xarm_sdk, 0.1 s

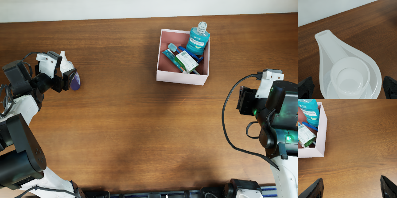R 293 -296 235, 75 -12 -65, -15 -99 0, 61. L 459 302 125, 76 -47 -46, -52 -85 1, 72. Camera 20 25 910, 36 -2 -93, -4 -100 0
right.set_servo_cartesian([293.4, -296.2, 234.7, 179.9, -49.1, -8.8])
right.set_gripper_position(528)
left.set_servo_cartesian([459.1, 302.2, 124.6, 178.8, -62.9, -30.2])
left.set_gripper_position(626)

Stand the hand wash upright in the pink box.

right.set_servo_cartesian([293.4, -296.2, 234.7, 179.9, -49.2, -8.8])
right.set_gripper_position(539)
left.set_servo_cartesian([462.1, 302.0, 122.0, 178.0, -62.1, -27.9])
left.set_gripper_position(622)
